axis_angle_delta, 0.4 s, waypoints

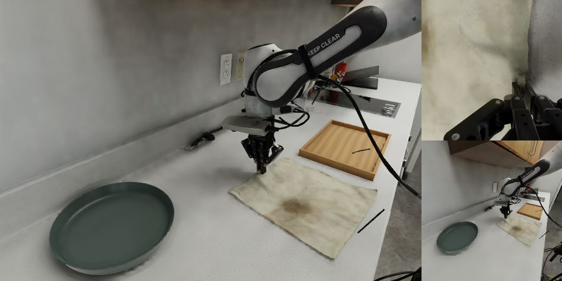R 664 -54 23, -15 2 -99, 98 -10 -15, 9. Camera 383 552 440, 55 -70 -45, -78 -63 3

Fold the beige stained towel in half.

position: -3.9 0.2 8.9; rotation: -0.11 -0.99 0.01 21.4; gripper: 0.0
